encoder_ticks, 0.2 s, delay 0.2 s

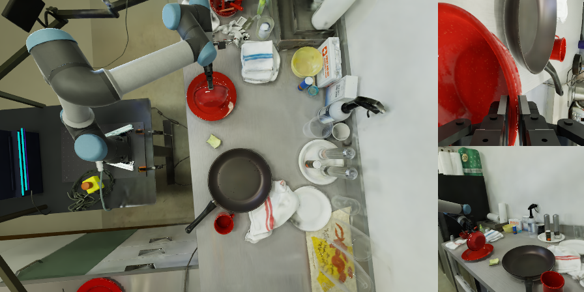R joints -151 -58 75 -68 -143 45, 538 231 196, 6 -88 -47, 3 -47 88, 7. Camera 555 -81 1046, 0 6 -100, 100 -7 0
334,1386,2904,1276,422,2566,7

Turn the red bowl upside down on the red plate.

352,1458,2856,1435,365,2724,0
